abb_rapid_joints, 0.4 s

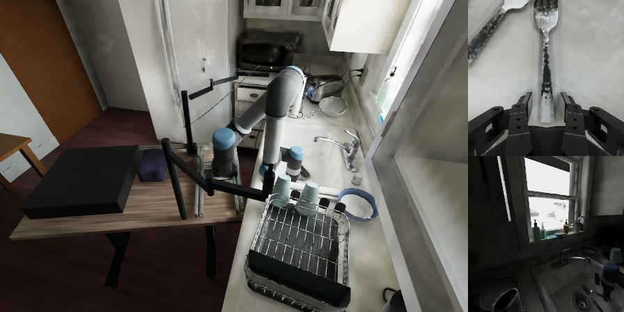R joints -213 -53 142 -181 -94 -44, 370 -100 -164, -2 -8 -100, 20 -98 7, 36. Camera -25 -951 877, 6 75 -66, 100 -8 0
MoveAbsJ [-212.6,-52.8,142.4,-181.0,-94.4,-44.4], vmax, fine, tool0;
g_MoveTo 35.6;

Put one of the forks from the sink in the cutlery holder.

MoveAbsJ [-212.6,-53.5,142.5,-180.3,-94.4,-44.4], vmax, fine, tool0;
g_MoveTo 0.0;
